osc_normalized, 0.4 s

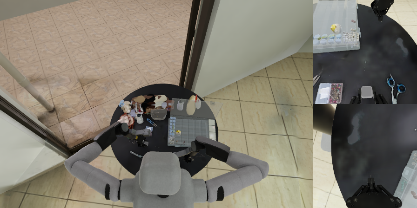R 243 -161 55, -4 19 -98, 97 25 0, 0. L 356 114 56, -7 -56 -83, -99 12 0, 29. Camera -106 22 1327, 53 1 -85, 1 -100 -1

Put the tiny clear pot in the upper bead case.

[0.000, 0.000, 0.000, 0.000, 0.000, 0.000, 1.00, 0.048, -0.196, 0.166, -0.001, 0.000, 0.053, 0.39]
